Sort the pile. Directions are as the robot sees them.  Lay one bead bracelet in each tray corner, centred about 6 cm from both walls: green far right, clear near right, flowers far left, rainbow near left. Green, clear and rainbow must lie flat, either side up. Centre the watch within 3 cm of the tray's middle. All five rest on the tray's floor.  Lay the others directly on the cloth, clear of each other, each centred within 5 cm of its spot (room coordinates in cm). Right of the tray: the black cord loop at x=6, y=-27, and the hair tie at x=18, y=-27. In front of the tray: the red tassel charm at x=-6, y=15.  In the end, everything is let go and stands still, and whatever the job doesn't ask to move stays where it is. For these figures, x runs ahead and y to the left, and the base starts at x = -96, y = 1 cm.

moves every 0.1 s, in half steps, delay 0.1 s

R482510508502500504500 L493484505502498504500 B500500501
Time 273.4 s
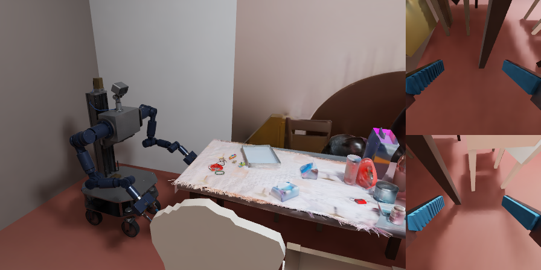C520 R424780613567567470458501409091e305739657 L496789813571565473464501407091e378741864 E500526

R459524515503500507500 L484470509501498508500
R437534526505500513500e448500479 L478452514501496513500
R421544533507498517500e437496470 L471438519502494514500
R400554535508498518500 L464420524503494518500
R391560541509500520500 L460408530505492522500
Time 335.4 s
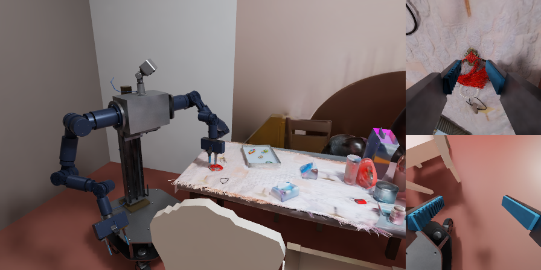C520 R395750514532589467430499429091e307678568 L516698652500600500417500556038e539657705 E546552

hold
hold
L498516490500502500500
L496534480
L496536480498502500500
L496534484
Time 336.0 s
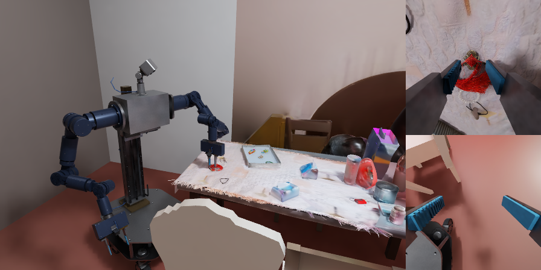C520 R395750514532589467430499429091e307678568 L516703650501600500417501556038e537659706 E546552

L496532490
L498530496
L500526498e474526506
L500524500e470530506
L496514500500500500462
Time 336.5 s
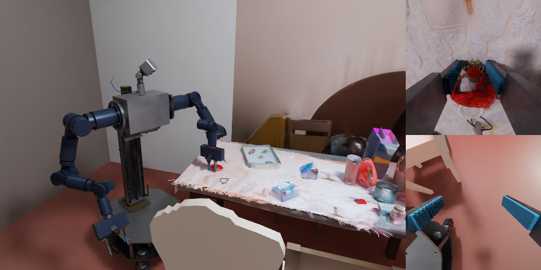C520 R395750514532589467430499429091e307678568 L516711648501600500418501557038e534663707 E546552

L498504500500502500462
L500498500500502500478
L500498500500500500478
L500500500500500500478
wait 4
L500488500
L500476500
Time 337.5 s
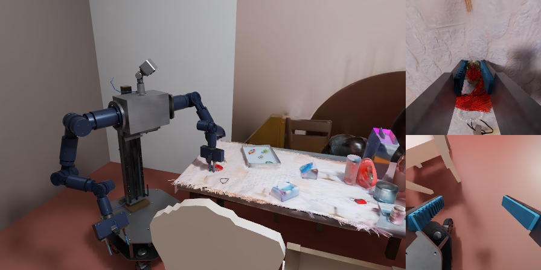C520 R395750514532589467430499429091e307678568 L516711649501600500418501557022e533664707 E546552

L500460498
L500450498
L500440498
L500434500
L500460498
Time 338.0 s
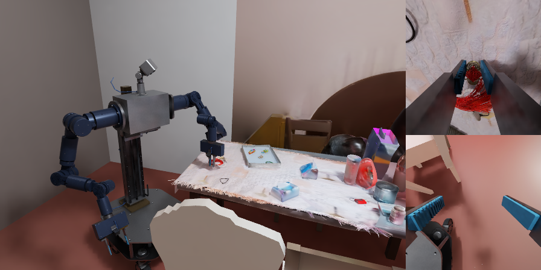C520 R395750514532589467430499429091e307678568 L516698649501600500418501557022e534661702 E546552

L502490498e514484498
Le514488504
hold
hold
hold
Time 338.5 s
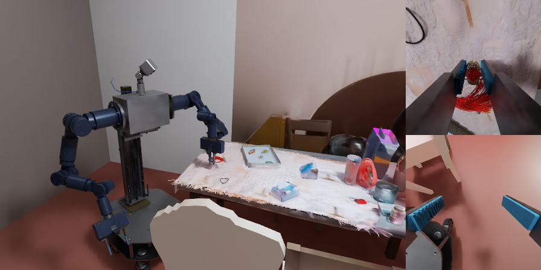C520 R395750514532589467430499429091e307678568 L516696648501600499418501557022e537657703 E546552

L510498520500490500490
L519498538502482502490
L531500564502472504490e535478574
L539500580502464504490e545466601
L551498601504458502490
L557498611504452504490
